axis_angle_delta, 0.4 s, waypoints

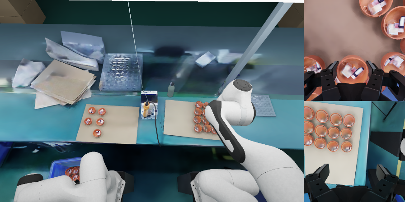R 325 -306 304, -2 2 -100, -100 0 2, 85. L -63 581 -348, 0 1 -100, 78 -62 -1, 51. Camera -13 33 1141, 47 1 -88, 1 -100 0

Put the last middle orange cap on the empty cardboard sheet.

left position: 5.5 2.8 18.3; rotation: -0.08 0.00 -1.00 12.2; gripper: 1.2
